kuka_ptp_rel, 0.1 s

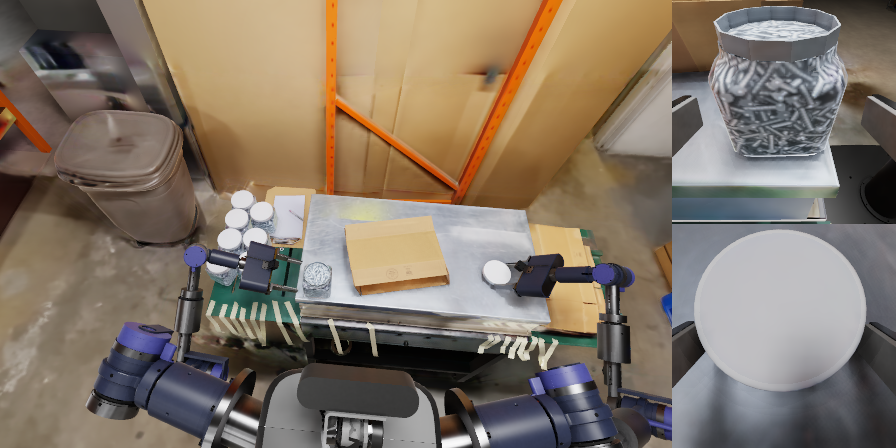R joints 96 -40 -66 -90 78 93 -51, 487 -516 207, 31 49 -81, 85 -53 0, 88. L joints 71 90 -101 -104 -69 98 57, 402 184 249, 0 -94 -34, -100 0 1, 90. Camera -89 31 1360, 53 3 -85, 9 -100 2

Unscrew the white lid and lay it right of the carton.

R: PTP_REL {A1 -0.09, A2 -0.04, A3 0.01, A4 0.11, A5 0.03, A6 -0.11, A7 -0.21}
R: GRIP(47.4)
